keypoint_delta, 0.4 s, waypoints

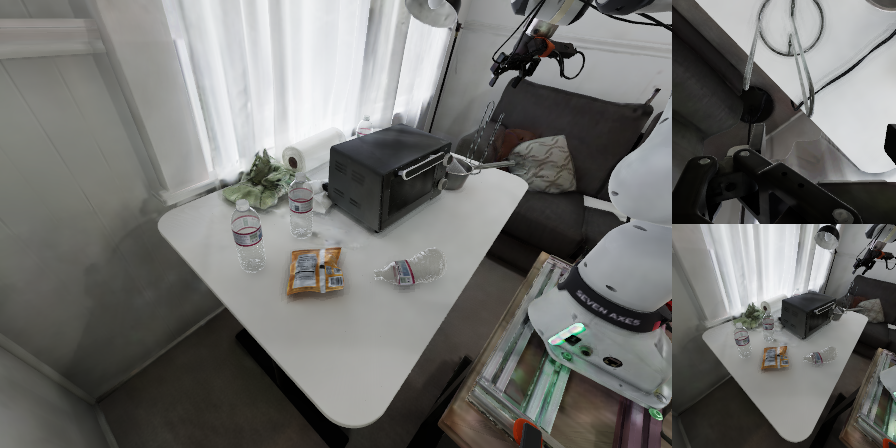R 612 205 1065, -6 96 27, -99 -2 -14, 87. Camera 539, 4 64 77, 100 -7 0

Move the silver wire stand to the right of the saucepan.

R499494496513499494503504495
